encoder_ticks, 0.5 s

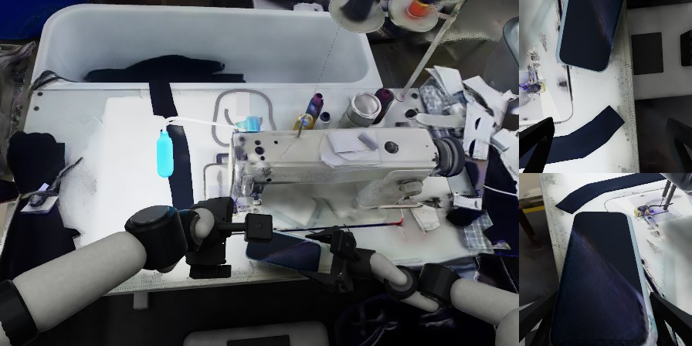R joints -6 74 -56 -123 21 -9 -15, 291 -57 49, 30 83 -46, 94 -35 -1, 74. L joints -49 74 -71 -136 9 35 -47, 298 116 136, -4 -35 -94, -100 9 1, 89. Camera 122 140 827, 42 -13 -90, -9 -99 10
1976,2888,1413,649,2284,1942,1874,74,1492,2888,1238,495,2146,2446,1517,89

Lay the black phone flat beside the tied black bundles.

1930,2860,1408,610,2256,1971,1782,33,1539,2864,1251,536,2176,2330,1540,89
